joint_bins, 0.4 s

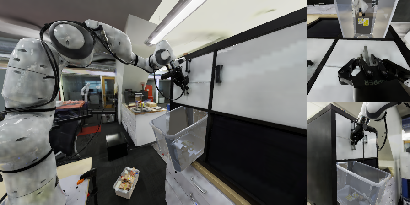R joints 11 14 -8 -84 -8 133 10, 772 26 525, 57 -11 -81, 8 99 -8, 38. Camera 228 -465 523, 49 86 -15, 87 -49 1

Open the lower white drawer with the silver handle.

128 128 128 128 128 128 128 1
